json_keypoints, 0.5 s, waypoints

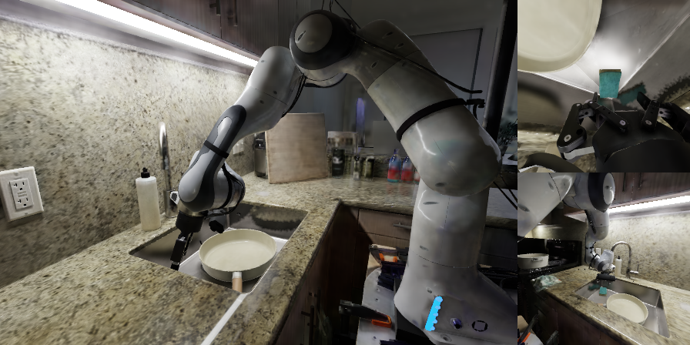R 633 79 -50, 24 20 -95, -49 87 6, 90. Camera 122 563 384, 43 -87 -23, -90 -44 -1
{"arm": {"points": [604.2, 55.1, 64.3, 660.0, 31.3, -52.9, 606.4, 126.8, -46.5]}}

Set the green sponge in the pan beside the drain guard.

{"arm": {"points": [623.6, 57.1, 46.5, 679.0, 35.3, -71.3, 624.0, 130.0, -63.5]}}
